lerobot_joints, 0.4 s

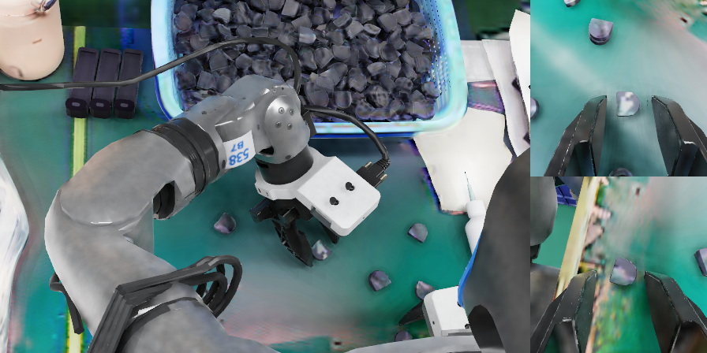R joints -11 -69 49 -41 7 23 38, 91 -83 14, -11 57 -81, 99 17 -1, 33. L joints -65 37 -74 20 -16 -13 -73, 185 4 15, -52 -43 -74, -65 76 1, 33. Camera -4 201 718, 34 -19 -92, -6 -98 18
{"right_j1.pos": -11.3, "right_j2.pos": -68.9, "right_j3.pos": 48.7, "right_j4.pos": -41.0, "right_j5.pos": 7.1, "right_j6.pos": 22.6, "right_j7.pos": 38.4, "right_grip.pos": 41, "left_j1.pos": -64.8, "left_j2.pos": 37.2, "left_j3.pos": -73.8, "left_j4.pos": 19.7, "left_j5.pos": -16.1, "left_j6.pos": -12.9, "left_j7.pos": -72.8, "left_grip.pos": 40}

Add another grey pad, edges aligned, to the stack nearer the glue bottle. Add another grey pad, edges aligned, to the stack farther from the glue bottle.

{"right_j1.pos": -11.2, "right_j2.pos": -68.5, "right_j3.pos": 48.9, "right_j4.pos": -39.7, "right_j5.pos": 6.9, "right_j6.pos": 21.2, "right_j7.pos": 38.4, "right_grip.pos": 14, "left_j1.pos": -64.3, "left_j2.pos": 36.5, "left_j3.pos": -74.3, "left_j4.pos": 21.5, "left_j5.pos": -15.4, "left_j6.pos": -14.5, "left_j7.pos": -72.6, "left_grip.pos": 14}
